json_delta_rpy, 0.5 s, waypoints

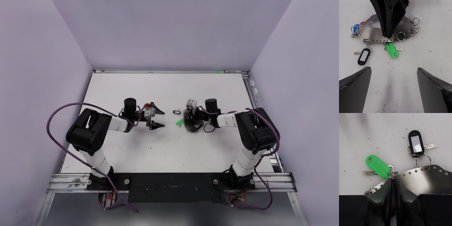R 345 -95 31, 31 82 -48, 93 -36 0, 2. L 310 43 95, 5 -99 -15, -99 -3 -15, 69. Camera -110 11 854, 52 -1 -86, -1 -100 0

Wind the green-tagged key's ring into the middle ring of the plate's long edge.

{"right": {"grip": 0.00}, "left": {"position": {"x": -0.1, "y": 0.0, "z": -0.2}, "rotation": {"roll": 0.0, "pitch": 0.2, "yaw": 0.0}, "grip": 0.76}}
